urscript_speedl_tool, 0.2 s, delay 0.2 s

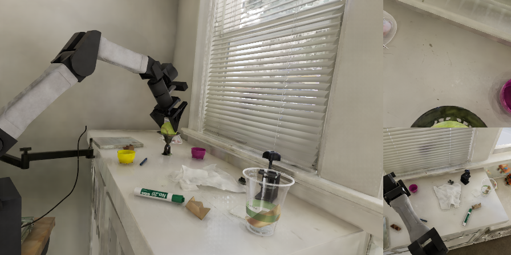R -78 141 941, 40 76 51, 79 0 -61, 70. Camera 248, 1 14 99, 99 -10 0

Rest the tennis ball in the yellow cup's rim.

speedl(in_tool([0.000, 0.000, 0.000, 0.00, 0.00, 0.00]), a=5)
rq_move(41)
